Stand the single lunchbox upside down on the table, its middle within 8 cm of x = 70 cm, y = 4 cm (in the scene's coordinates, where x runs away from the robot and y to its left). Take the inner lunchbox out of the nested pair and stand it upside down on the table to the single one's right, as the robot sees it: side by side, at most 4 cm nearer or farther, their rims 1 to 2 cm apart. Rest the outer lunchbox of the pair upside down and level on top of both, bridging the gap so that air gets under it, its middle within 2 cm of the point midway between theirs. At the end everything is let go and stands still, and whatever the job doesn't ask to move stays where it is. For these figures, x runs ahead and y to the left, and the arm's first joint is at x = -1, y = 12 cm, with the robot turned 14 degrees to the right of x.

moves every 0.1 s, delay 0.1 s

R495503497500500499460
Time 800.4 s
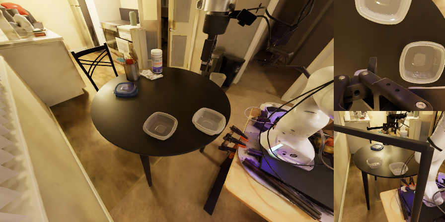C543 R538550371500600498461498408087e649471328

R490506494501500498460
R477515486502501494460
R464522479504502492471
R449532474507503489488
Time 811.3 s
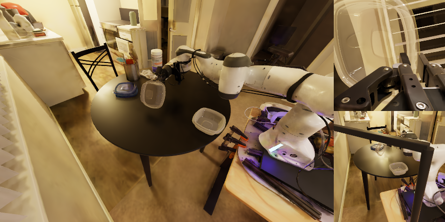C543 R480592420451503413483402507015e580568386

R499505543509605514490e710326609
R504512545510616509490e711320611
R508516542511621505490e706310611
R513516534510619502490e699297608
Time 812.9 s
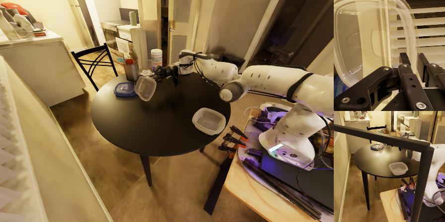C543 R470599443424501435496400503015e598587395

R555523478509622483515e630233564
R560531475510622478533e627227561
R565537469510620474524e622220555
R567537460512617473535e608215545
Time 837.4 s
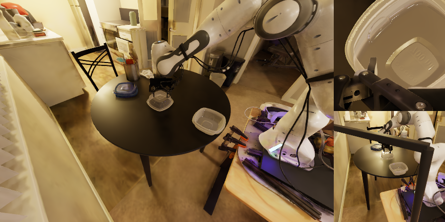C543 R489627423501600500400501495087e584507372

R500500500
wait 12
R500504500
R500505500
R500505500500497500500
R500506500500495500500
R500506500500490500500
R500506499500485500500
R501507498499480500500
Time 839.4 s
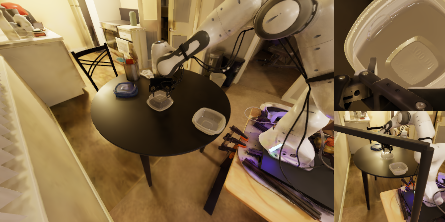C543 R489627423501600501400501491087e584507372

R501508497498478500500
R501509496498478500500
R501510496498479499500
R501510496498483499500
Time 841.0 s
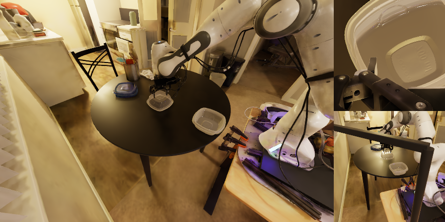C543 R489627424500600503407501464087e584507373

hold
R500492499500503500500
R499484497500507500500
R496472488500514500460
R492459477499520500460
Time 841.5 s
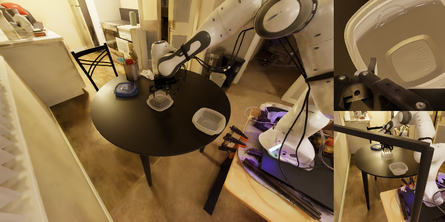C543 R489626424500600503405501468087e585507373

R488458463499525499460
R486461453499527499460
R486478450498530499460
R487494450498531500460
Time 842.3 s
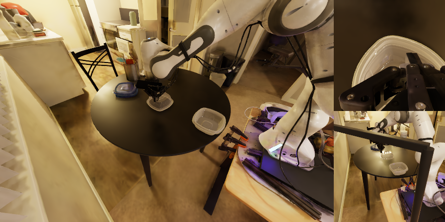C543 R482620403503600505404502527000e582503362

R495528497497523502500
R495519498497517502500
R495508501497510502500
R495499503497506502500
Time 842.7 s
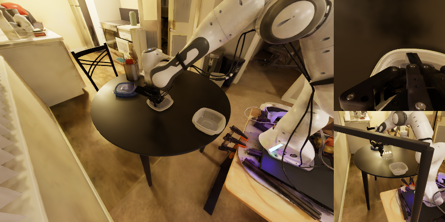C543 R483630402504600504412502548000e579507362

R499495505497501502500
R503495507497498502500
R507495508497495502500
R512495508497491502500
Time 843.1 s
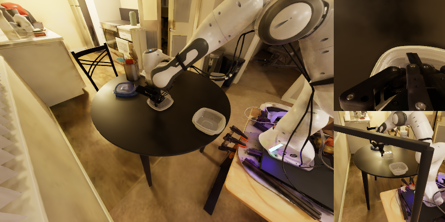C543 R484631405504600504413501550000e579507362

R516494508497490502500
R518492508497489502500
R519490507497488502500
R519489507497488501500
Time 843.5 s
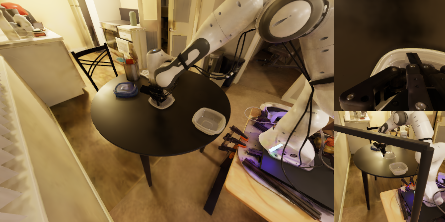C543 R488632409503600504410501543000e580506364

R518489507497488501500
R517490507497488501500
R516491507497488502500
R516491508497488502500
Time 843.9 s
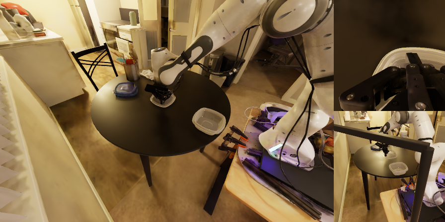C543 R493631412503600504406502533000e583504365

R516491509498488502500
R515491509498488501500
R512490506498490501500
R509490504499491501500
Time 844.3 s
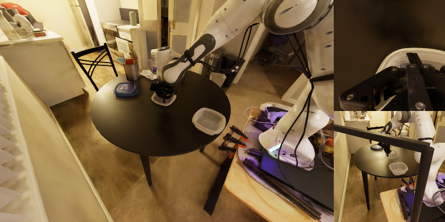C543 R497632416503600503403502524000e585502367

R505491501499494501500
R503491499499495501500
R501491498499496501500
R501491498499497501500
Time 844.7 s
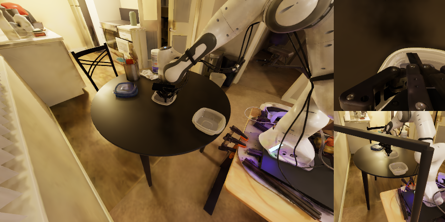C543 R499631417503600503402502520000e586501368

R501491499499497501500
R501491499499497501500
R501492499
R502494499
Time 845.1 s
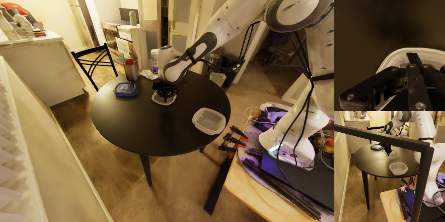C543 R499630417502600503402502519000e586501368

R501497498
R501500498
R500501498
R499502499
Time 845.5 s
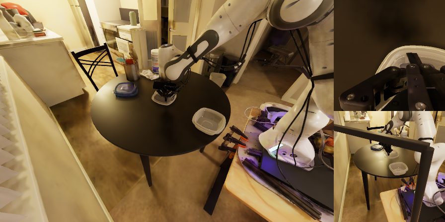C543 R499629417502600503402501517000e588500368

hold
hold
hold
hold
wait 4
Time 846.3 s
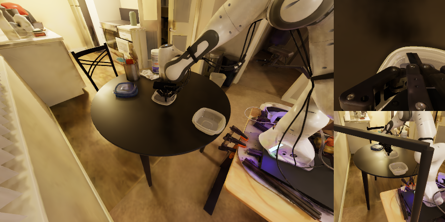C543 R499629417502600502402501518000e588500368

hold
R500495497500501500540
R501490494499502499540
R513478483498506497538
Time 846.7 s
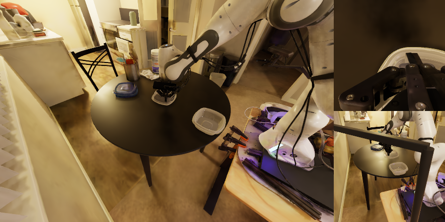C543 R499629416502600502402501518008e588499367

R524467472497510495525
R542459462496515492511
R557455453495519491500
R570458449495521489500
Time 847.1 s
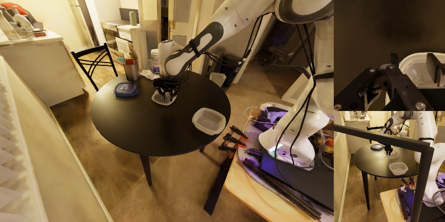C543 R505622410507600496404508526040e591494365

R577463449495523488500
R580471451496523488500
R579478453496523487500
R570489459497520489500
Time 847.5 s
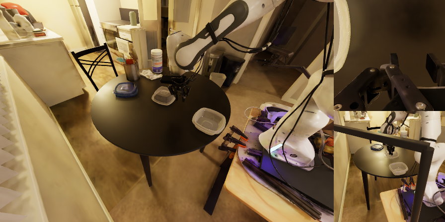C543 R524612395518597486413522544040e602484357

R561498465498518490500
R543506477500514493500
R529510485501510495500
R516507493502507497500
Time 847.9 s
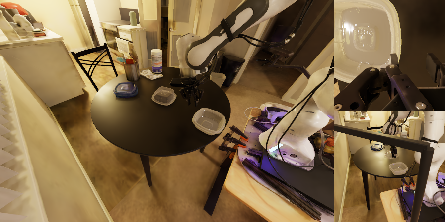C543 R540612385525595479423533555040e610479353

R508503497503505499500
R503500500503504500500
R502499501503503501500
R502499501503503501500
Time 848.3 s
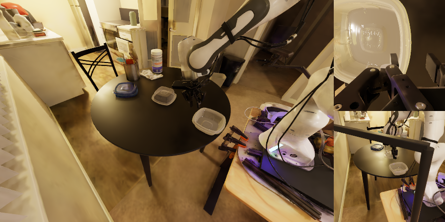C543 R543614384526594478425535556040e610478353

R502499501503503501500
R502498500503503500500
R502497499
R502497500
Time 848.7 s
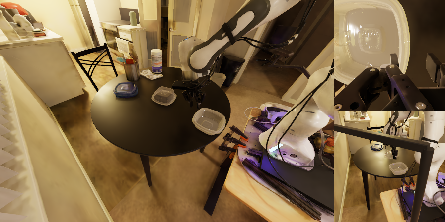C543 R543614384526594479426533559040e610478353

R502498501
R501499502
R501500502
hold
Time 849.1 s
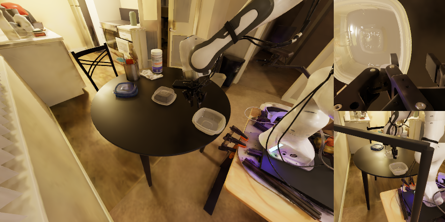C543 R543613384525595479427533560040e611478352

hold
hold
hold
hold
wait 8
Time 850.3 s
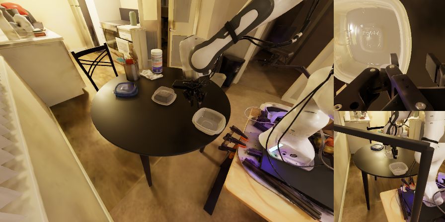C543 R543613384525595480426532559040e611478352

R501506499
R502510499
R504519497
R506527496
R506529495
R506528494
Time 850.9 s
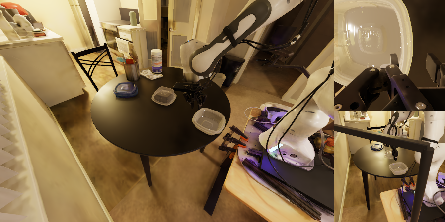C543 R545618384526595480427533560040e610478352

R503521495
R501515496
R500508497
R499504497
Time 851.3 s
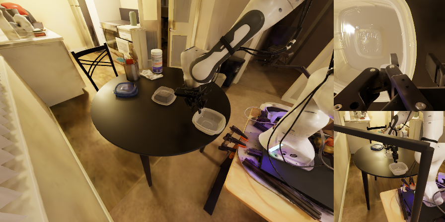C543 R547624383526594480427533560040e607480354

R499502497
R499501497
R499501497
R499501498
R499501498
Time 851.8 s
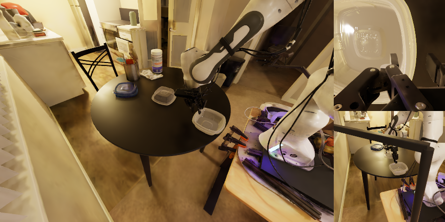C543 R546625383526594480427533560040e607480354

hold
hold
R500500499499500501460
R500500499499500501460
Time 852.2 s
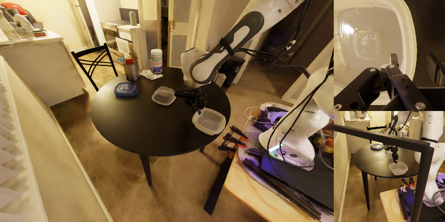C543 R546625382526595480426533559039e607480354

R500499499499500501461
R500499499499500500479
R499499499499500500486
R499499499499500500486
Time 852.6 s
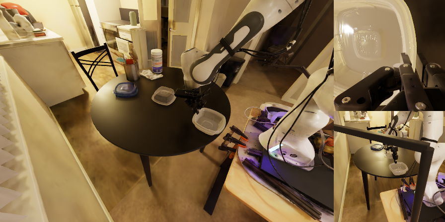C543 R546625382526595480426532559013e607480354

R499499499499500500486
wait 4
R500495500
R500491500
R500478500
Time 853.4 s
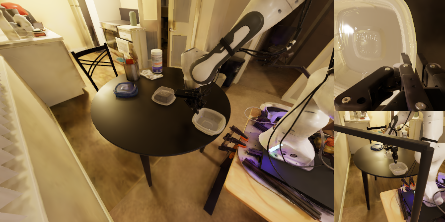C543 R546625382525595480426533559013e607480354

R500466501
R499452501
R500444501
R501451502
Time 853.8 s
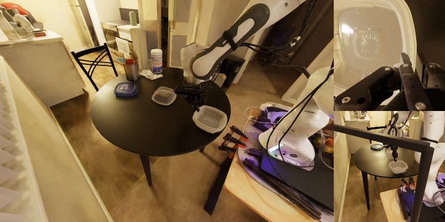C543 R546618382526594479426534559013e610478352

R502461502
R503477502
R503489503
R503496503
